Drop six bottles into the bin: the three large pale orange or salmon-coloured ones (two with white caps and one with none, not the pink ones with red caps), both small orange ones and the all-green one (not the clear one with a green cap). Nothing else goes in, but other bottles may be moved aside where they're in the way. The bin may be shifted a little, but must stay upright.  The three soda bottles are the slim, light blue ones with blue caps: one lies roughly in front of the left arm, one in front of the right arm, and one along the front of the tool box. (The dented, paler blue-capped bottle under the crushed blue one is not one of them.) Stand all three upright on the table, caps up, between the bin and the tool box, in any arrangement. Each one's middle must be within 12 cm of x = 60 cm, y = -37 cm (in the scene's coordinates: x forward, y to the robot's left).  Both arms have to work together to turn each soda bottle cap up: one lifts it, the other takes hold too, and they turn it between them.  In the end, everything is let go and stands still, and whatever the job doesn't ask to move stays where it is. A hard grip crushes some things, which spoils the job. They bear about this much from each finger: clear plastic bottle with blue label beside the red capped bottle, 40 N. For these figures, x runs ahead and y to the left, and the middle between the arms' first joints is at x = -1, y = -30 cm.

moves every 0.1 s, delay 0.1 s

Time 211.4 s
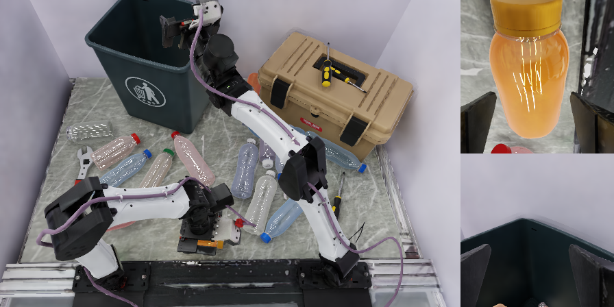C558 R471628431458464583588508547087 L478734320508599488486490401082

R552522501483520500500 L495507500500500503460
R552529502484519500500 L497504500500500502460
R553529502486519500500 L498502500500500501460
R555528500488519500500 L498499500500500501460
R554526499490518500500 L498495501500500501460
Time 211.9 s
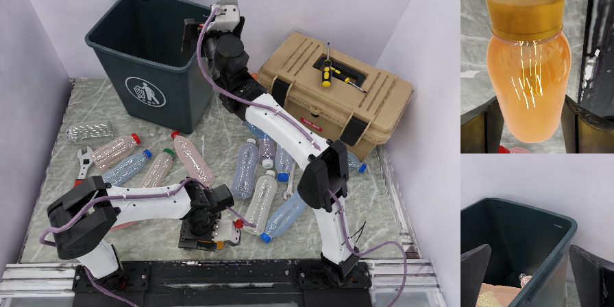C558 R488635429478482596596514525087 L478736319506599488487489401056

R552526497491518500500 L497487501
R549527496492517501500 L497478501
R546531496492517500500 L499465505501499500490
R543535497493516500500 L500453508502499498490
R538537498493516499500 L502444513504498495490
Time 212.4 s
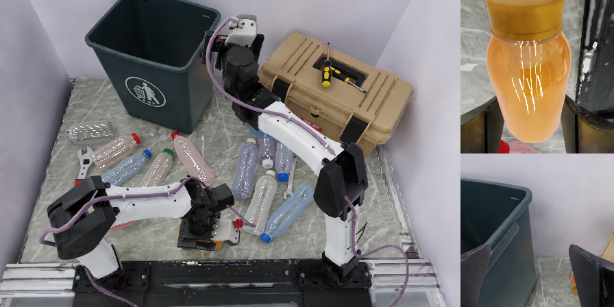C558 R502646426494494600599513506087 L477733319504599488487488401056

R534539499494515499500 L498441515505497494490
R529538501494515498468 L494442517506496495490
R526539501495514498468 L492444519507495495490
R523539502495514498477 L491446521508495495490
R520545503493514497500 L490447523509495494490
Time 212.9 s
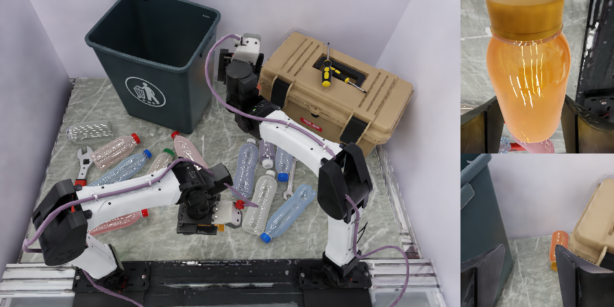C558 R510662425508504600599508492057 L478716326510599495493496400056

R517550505492514496500 L490447525510495493490
R514557506490513495500 L490448526510495492490
R511569508487513493500 L491448527511495491490
R510575508485512491500 L491449527512495491490
R509574508484512490500 L491449528513495491490
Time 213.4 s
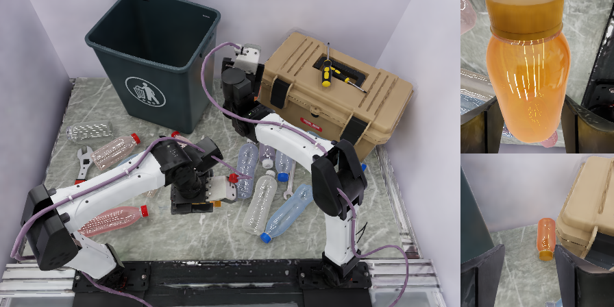C558 R514671425518508598598506481056 L476703334515599505501504400056

R509568509485511490500 L491449529513495491490
R509560513486511491500 L490449530514494490490
R509554516488511492500 L490449530514494490490
R510551520488511491500 L490449530515494490490
R513552523487511490500 L491448530515494490490
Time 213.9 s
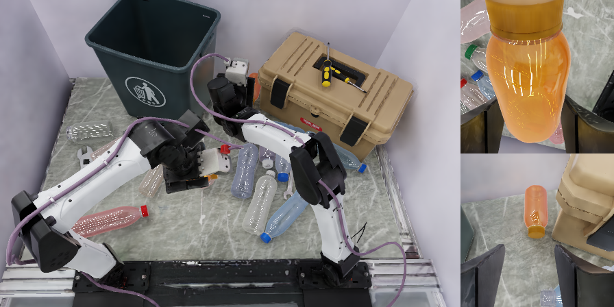C558 R513695429528524593596491473056 L474688347523595520513517402056

R516552526487510490500 L490448531516494490490
R518551528486509489500 L490449532516494490490
R518547529487507489500 L490451532516494490490
R517542530488505490500 L491451533516494490490
R516538525490503491500 L493451535516493490490
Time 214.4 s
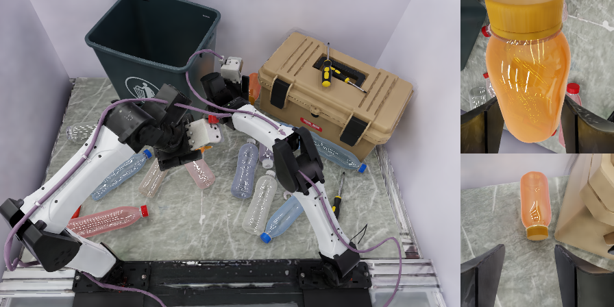C558 R514708441536532588593481468056 L470674358529589536526529408056

R515534522491502491500 L495451538517493490490
R513529515492501492500 L495452540517493490490
R511525512493500493500 L495453540518493490490
R511522505493500493500 L494451541519493490490
R510518503494500494500 L494450541520493489490
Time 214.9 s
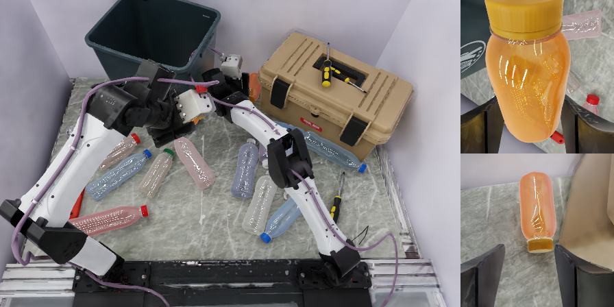C558 R516714448539534586592476468056 L468664369532581549537537415056

R510516502495501495500 L494448542520493489490
R510515503496501496500 L494448543520492489490
R510516503497502496500 L495448544520492489490
R510517503496502496500 L494448544520492488490
R510516502497502496500 L493449544520492488490
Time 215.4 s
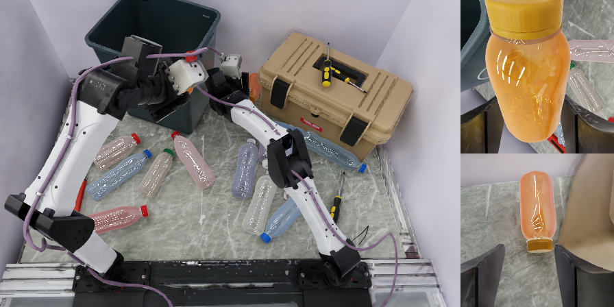C558 R516715448538536585592474470056 L465652384532569565550546426056

R508511501498501497500 L492449544521491487490
R505503499 L493449545521491487490
R501500498 L493450545521491487490
R499498498 L493451548521491487490
R498494500 L492453548521490487490
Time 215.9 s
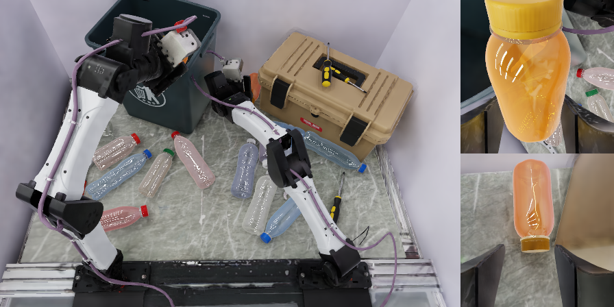C558 R519721448540538583590469470056 L463644400531556577561550439056

R498492500 L492457549521490487490
R498491500 L492458550521490487490
R498492500 L491460550521490486490
R499491500 L491460550521490486490
R498490500 L492460535519493489490
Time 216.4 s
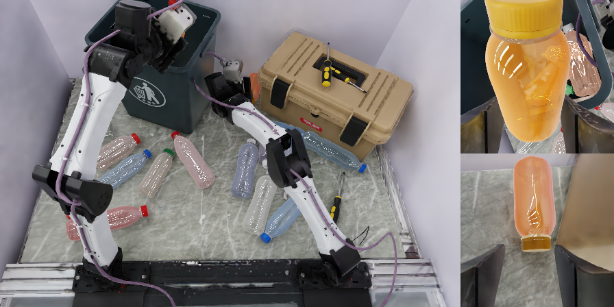C558 R519722448540538583590470470056 L461642418526545586572549452056

R499490500 L492460532519494490490
R499491499 L493460528519494490490
R499491500 L492459528519494490490
R499492500 L492461522517495492490
R500494500 L492463520516495492490
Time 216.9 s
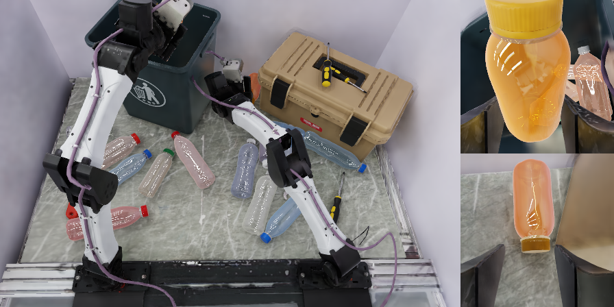C558 R519720449541537584590470469056 L461642429523536591579548461056

R500497500 L492462516515496493490
L492461515515496493490
L492462514515496493490
L492464513514496494490
L492465510513497494490
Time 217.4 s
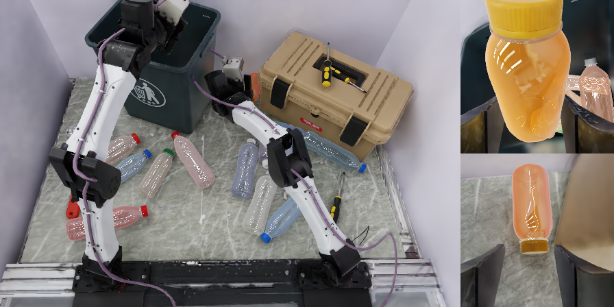C558 R519719449541536584590471469056 L460642435521531593582546466056

L492466510513497495490
L492466510513497495490
L492465509513497495490
L493465507512498495490
L493464504512498496490
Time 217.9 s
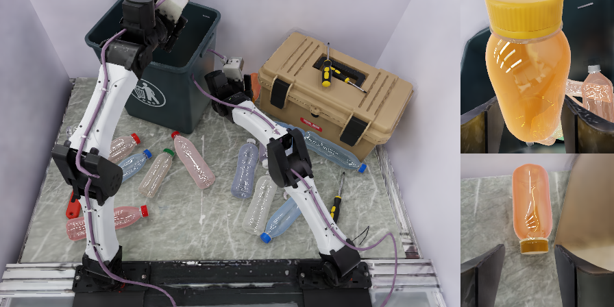C558 R519719449541536584590471469056 L460643438520528594583545468056

L492463502512498496490
L493463501512498496490
L493463501511499496490
L493466500510499497490
L495472499508499497490
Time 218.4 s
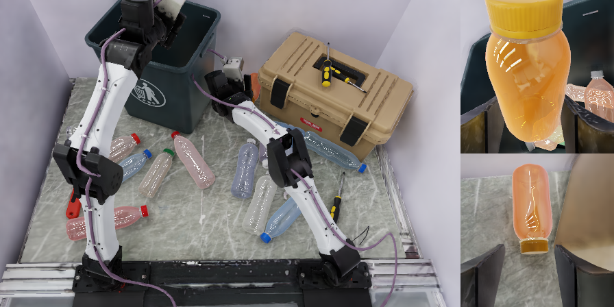C558 R519719449541536584590471469056 L459639439519524595585545472056

L499487499504500499490
L501499498
L502501497
L501501497
L501501498
L501502498
L501501498
L501502498
L500501498
L500501498
L499501498
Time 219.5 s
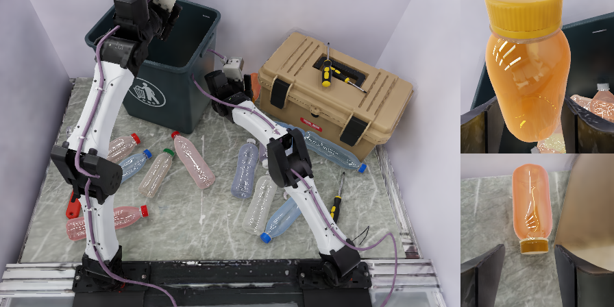C558 R519719449541536584590471469056 L458634440519518597586545475056

hold
hold
hold
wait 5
R501503500 L500499499501500500533
R502506501 L500499499501500500533
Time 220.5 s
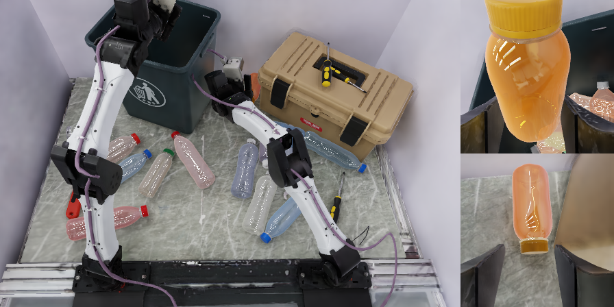C558 R519719449541536584590471469056 L458634439519519596586545475056

R506513502501501500500 L500498500501500500531
R508521503 L500496502
R512530505 L499496499501500500500
R514529508 L498496496500500500500
R515523511504501501500 L494496486497501501500
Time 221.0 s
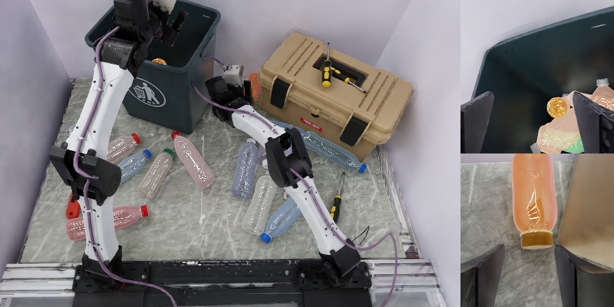C558 R520726448541537583590469469056 L457635439519519596585545474088

R515521511504501501500 L490496478495501501500
R512519510 L484499467491502502500
R509518508 L480503460488502503500
R506516506 L478510458486503504500
R506518504 L480517458484503504500
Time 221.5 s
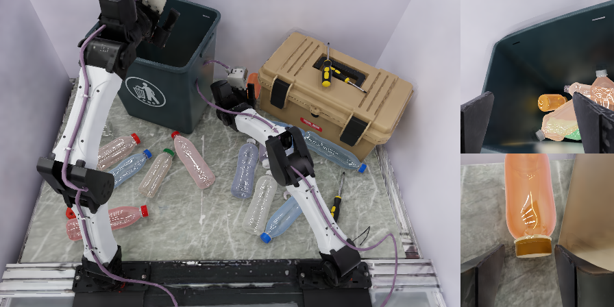C558 R523729450542534584590472467056 L453629429519521596585545473088

R507520502 L482524460482504504500
R507520501497500499500 L483528461481504504500
R508520501497500499500 L482531461481504505500
R507520501497500499500 L482534460480503505500
R507520501497499499460 L482536460480503505500
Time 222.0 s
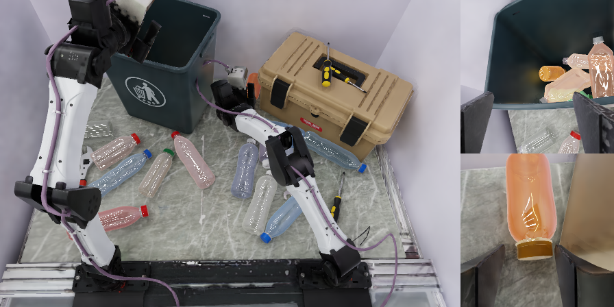C558 R523729450541533585590473467056 L445628415519532593583545467088

R505518501497499499460 L483537461480503505500
R501512500497499499460 L483542463479503505500
R498507498497499499462 L483545465478503506500
R497498497497499499462 L483548467477503506500
R495490496497499499462 L483550468477503506500
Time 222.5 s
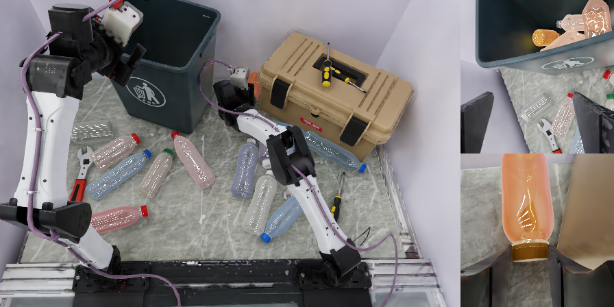C558 R525730451542533585590473466039 L436636399517549585580544459088

R490478492495496502490 L483552468476503505500
R485466489494492505490 L484552468476503505500
R479456483493488510490 L485551469477503505491
R474447478492485514490 L485552470477503505491
R470441471493485518490 L485552470476503504494
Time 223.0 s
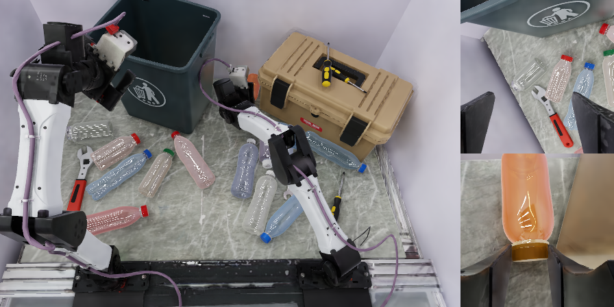C558 R523729450538538584592472472039 L429648389513565575577540451086

R468437468494486520490 L485551471476503504500
R467442463494488520490 L485551472476503504500
R467449459493490520490 L486552471476503504500
R470454455493491519490 L485551470476503503500
R472456451494492518490 L485550469476503503500
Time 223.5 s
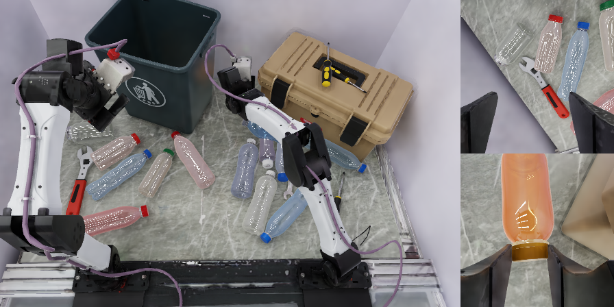C558 R517716440516554582599488488039 L422664380508582557574533441079

R479451453496494517490 L484549469477503503500
R485443457499496516490 L485549469476503503500
R489434464502497516490 L485549470476502503500
R492432466504498515490 L485548470477502504500
R493432469506498515490 L484550471477502504500
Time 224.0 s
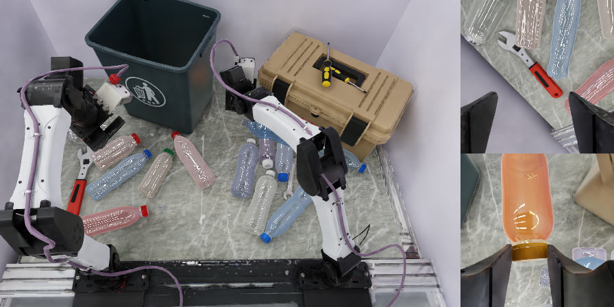C558 R513705426503561579600501495039 L416679372505592539571524434079

R495434471507498514490 L484550470476502503500
R496434473509498513490 L484549473478502503500
R497433476510498512490 L485549475479502503500
R497432479511499512490 L487553478480502502500
R497430481513499512490 L487553481481502502500
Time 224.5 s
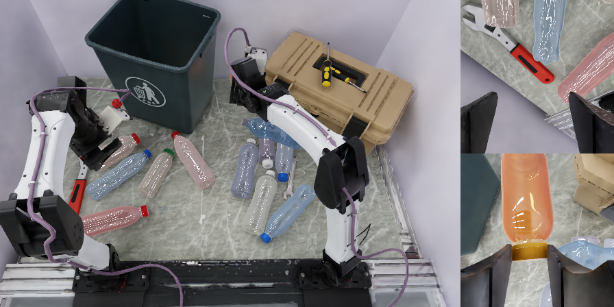C558 R514688419496556583599513496039 L410694363501598520569514429079

R497430482514498512490 L489555486483501501500
R497430483515498511490 L490556488485501501500
R495428487516497512490 L494553491488501500500
R493426489517496512490 L496548493490501500500
R488425491518495512490 L497538495492500499500
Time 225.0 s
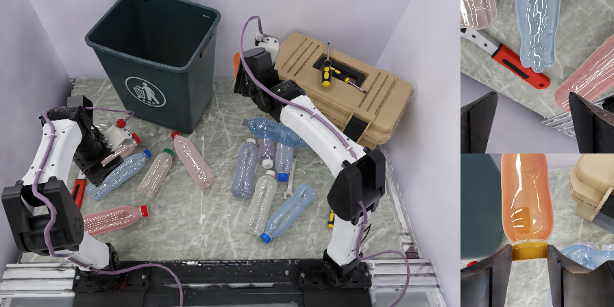C558 R516671416492546589598521499039 L407711360498600509568508427079

R485423493520493511490 L498531495492500499500
R477420496521491511490 L499522493492500499500
R478427495519492510490 L500518490491500499500
R473424495520490511490 L500515488490500498500
R467430498519489510490 L501515486489500498500
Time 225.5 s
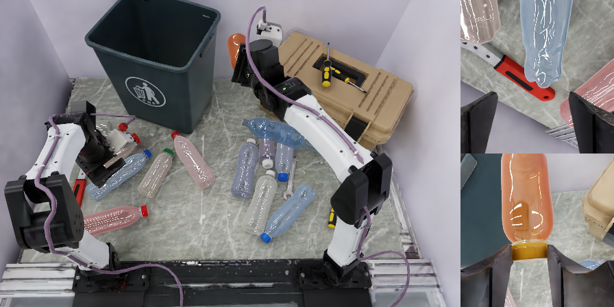C558 R512659417484533593596527507039 L406716362498599512568510427079

R460434500519486509490 L501515484489500498500
R452437504519485509490 L501515484489500498500
R448449506517484508490 L501514485490500498500
R445460506516483507490 L501509487492500499500
R445463505515482506490 L501503491495500499500
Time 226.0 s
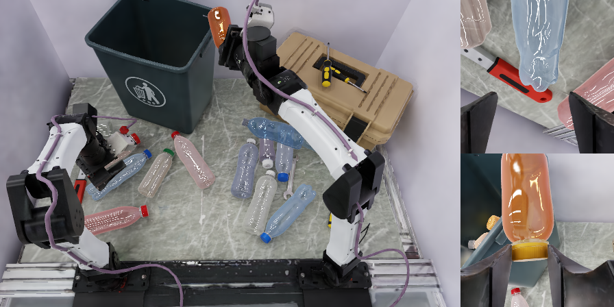C558 R500645421470517594592531523039 L406719361498600506568506427079

R445461503516482507490 L501500494
R445456501518482508490 L501499497
R459458495515486507490
R462460493515487507490
R465461492514487507490
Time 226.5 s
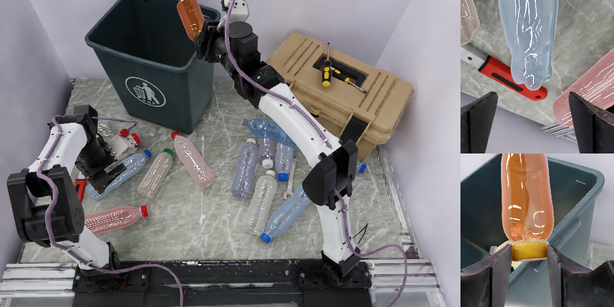C558 R484643427455507589586531541039 L406720358499600503568503427079

R465459494515488507490
R471463492513490506490 L500499502
R473468490511490506490
R476469488510491506490
R477465488511491506490
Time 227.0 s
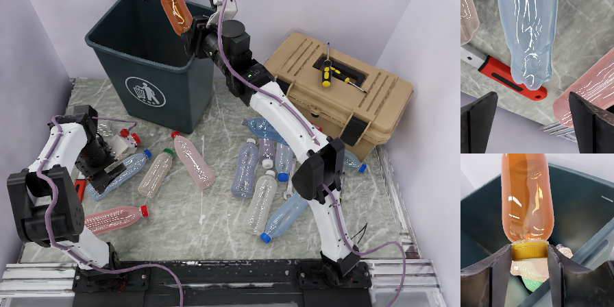C558 R476641429447500585581530551039 L406720358499600502568502427079

R478466488511492506490
R479467487510492506490
R482469487509493505490
R483470487509493505490
R483470487509493505490
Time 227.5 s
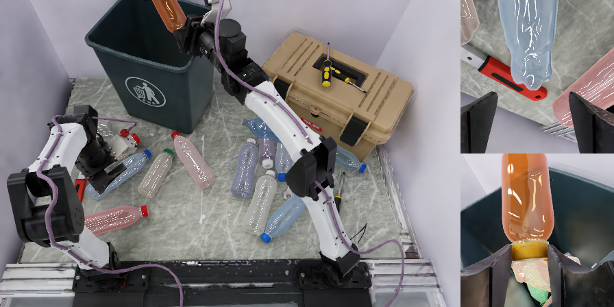C558 R472640430443495582578529556039 L406720358499600502568502427079

R484471486509494505490
R486471486508495505490
R489473485507496505490
R490472485507496505490
R491471485507496505490
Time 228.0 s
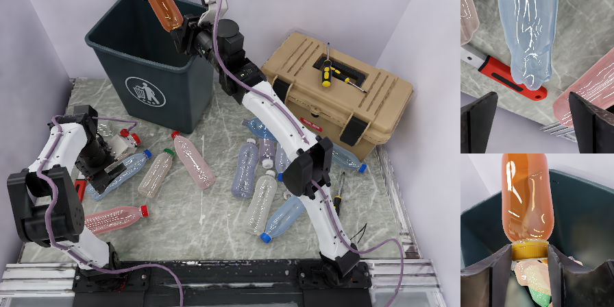C558 R469640431441493580576528559039 L406720358499600502568502427079

R491473486507496504490
R493475487506497504490
R496478490505498503490
R499487495503499502490
R503493499
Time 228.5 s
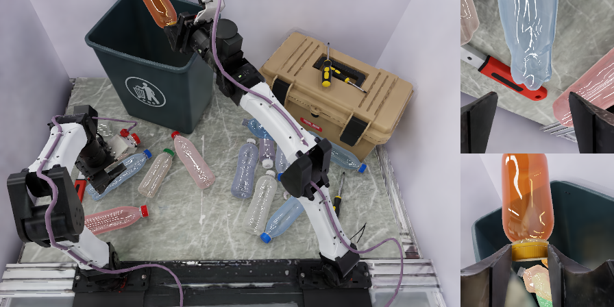C558 R466634427438486578573527563039 L406720358499600502568502427079

R503497501
R503500501
R503500500
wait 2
R501501499499500500540 L499503500
R501501499499500500540 L497505500
R501501499499500500540 L495514499499501499500
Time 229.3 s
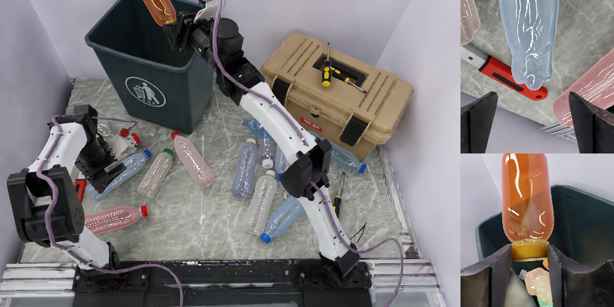C558 R466632427438485577572527563057 L406720359499600503568503427079

R501501499499500500514 L494524499
R503500498498499500510 L496536499
R505497495498499501506 L499546498498502498500
R511494490495497502500 L500543499
R516492485493495504500 L500536502
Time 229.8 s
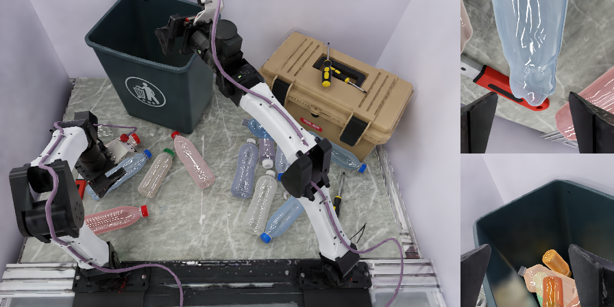C558 R466635427437488577573527563087 L405728358499600501568501427079

R524489479490493507500 L500526503
R532489476488491509500 L501521502
R536491475486490512500 L501516499
R536492474486490513500 L501513497
R532500472484488514500 L502510496
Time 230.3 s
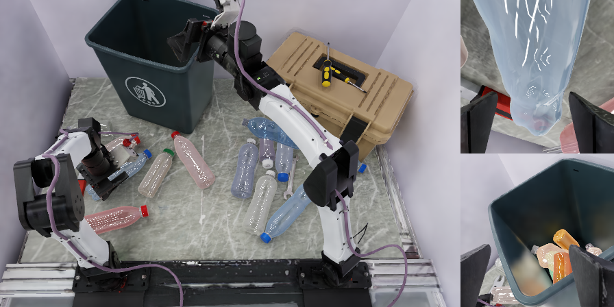C558 R475635417432495573566539564087 L404735360499600503568503427079

R527507470483487514500 L502509495
R521516471481485515500 L502509493498501499460
R517521472480485515500 L502509493498501499460
R510526474480484515500 L502508494498501499460
R507529474480484516500 L502506495498500499460
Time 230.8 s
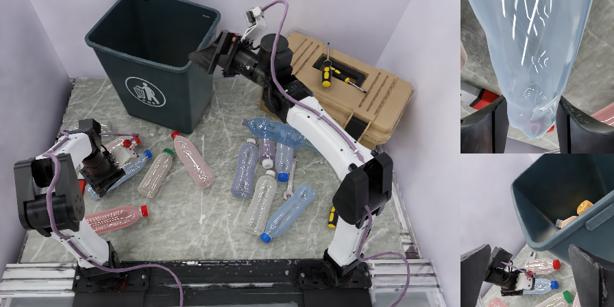C558 R486640405423499563549561562087 L404736360499600504568503426046

R503531475480484516500 L502503495498500499460
R502530476481484516500 L502499495498500499460
R501528478482485516500 L502491495
R501526478482485515500 L502483495
R501525478482485515494 L505470496498499498490
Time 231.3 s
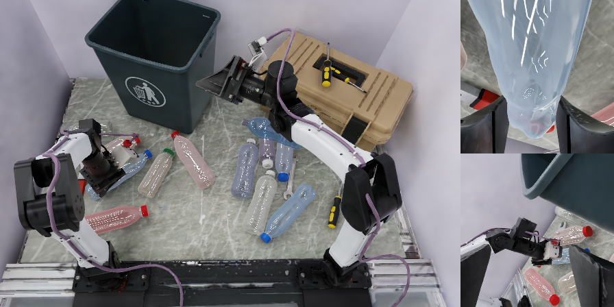C558 R487656395413500549528582550087 L404736360499600504567503426046

R501525479483486515494 L507458496498499497490
R501528480483486514495 L515450499499497494490
R501533481482486513500 L523448498499495492490
R500538483480486512500 L533452493496493488490
R499545485479486510500 L541457489494492486490
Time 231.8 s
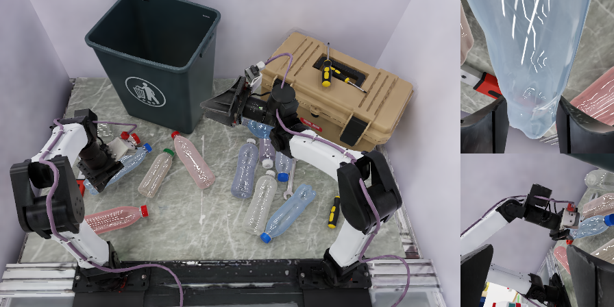C558 R487665385406494534507593536082 L407725360505600500569496427046

R500548485477487509500 L546461488493491484490
R500547484478487509500 L549465487492489483490
R500540485480488508500 L550467487491488482490
R500535486482489508500 L551469488490488482490
R500527489486491506500 L551471488489488481490
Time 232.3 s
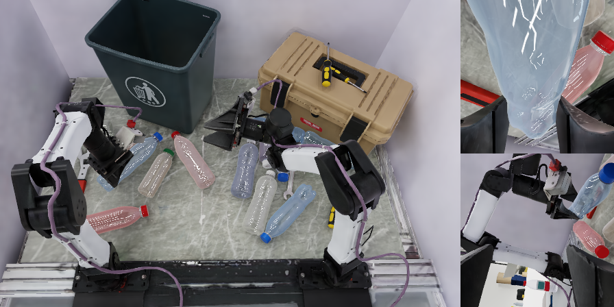C558 R487681378403490521493599514082 L422715358523597494572479434046

R500521491489493504500 L552473489488488481490
R499515496492496502500 L552473489487488481490
R499513499493498501500 L553472490487488480490
R498515502493499500500 L553471491488489480490
R498518504493499498500 L553470492487488480490
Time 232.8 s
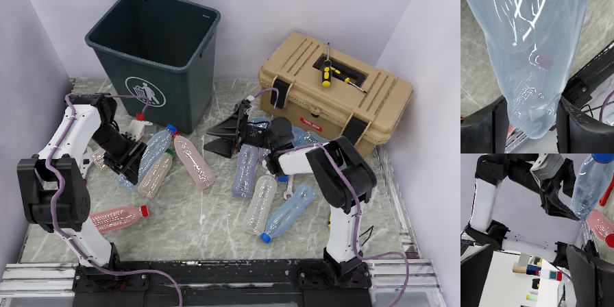C558 R487682374402485515486599507082 L438709355543589486572457446046

R498519505493500498500 L553469493487489480490
R498520505493500497500 L553468495487488479490
R498518505494500498500 L553467495486488479490
R498511503496500498500 L552466496486488479490
R499504502 L540471498489491484490
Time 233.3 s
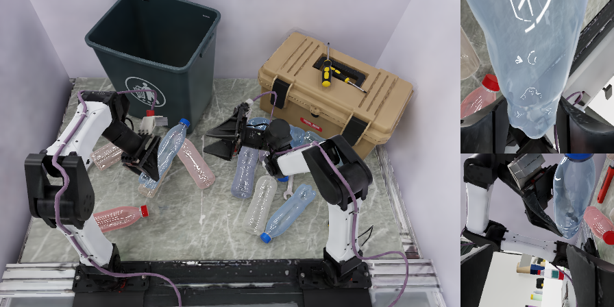C558 R487686375402487515487599503082 L455702354562576481567436461046

L537471500490492484490
L533472502491492485490
L533472503492492485490
R500498501 L527476503494494488490
R500498500 L524477505495495488490
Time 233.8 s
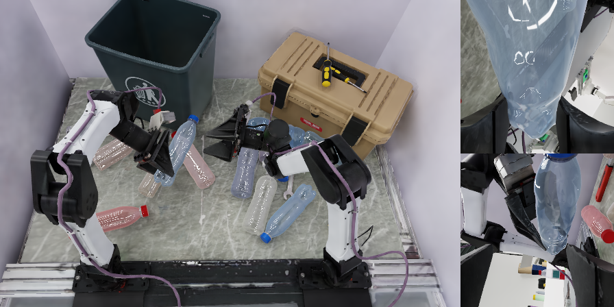C558 R487688375402488516488599501082 L465697353574564478559423476046

R500497500 L521478506496495489490
R500496500 L521479506496496490490
R500496500 L520479505497496490490
R500496500 L519479505498497491490
R500496500 L515481505499497492490
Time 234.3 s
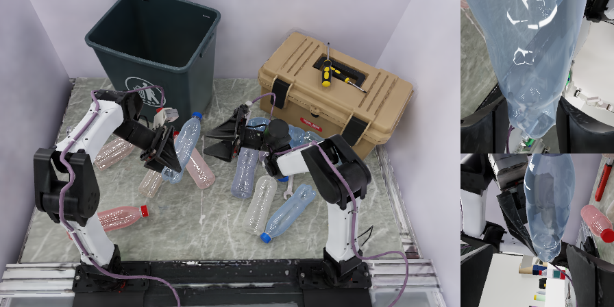C558 R487688375402489516488599500082 L470694354580557478554418483045

R500496500 L515482505498497492490
R500496500 L515481505498497492490
R500496500 L514482504499498493490
R500496500 L512484503499499494490
R500496500 L510485503500500495490
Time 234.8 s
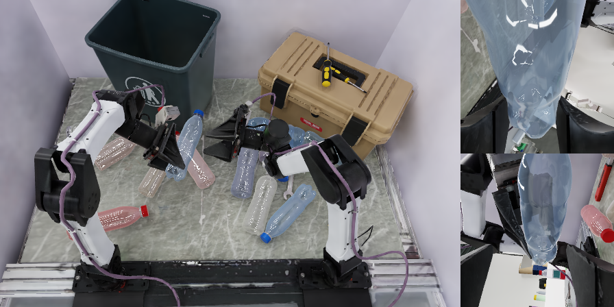C558 R487688375402489516488599500082 L473692355583552480551415487045

R500496500 L508486503501500495490
R500496500 L508486502501500495490
R500497500 L508486501501500495490
R500497500 L507487501501500496490
R500497500 L504490500
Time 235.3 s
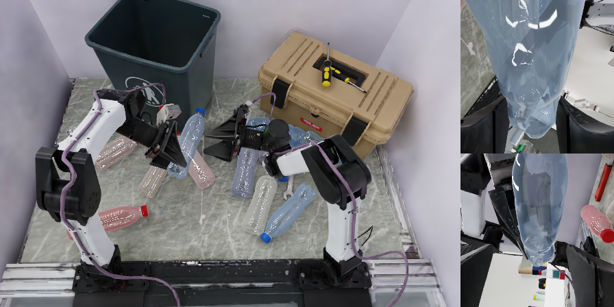C558 R487688375402488516488599500082 L474691356584550480549413488045

R500497500 L502494500
R500498500 L500497499
L499499498
hold
hold
